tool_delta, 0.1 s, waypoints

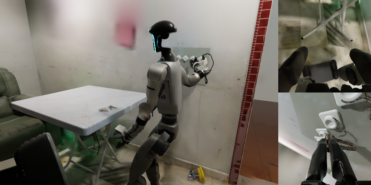R 422 114 1356, -15 -26 96, 37 88 29, 2. L -111 589 930, -45 74 50, 57 -20 80, 72. Camera 416, 0 27 96, 100 0 0

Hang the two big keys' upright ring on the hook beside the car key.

R501505502499500499498 L500500500
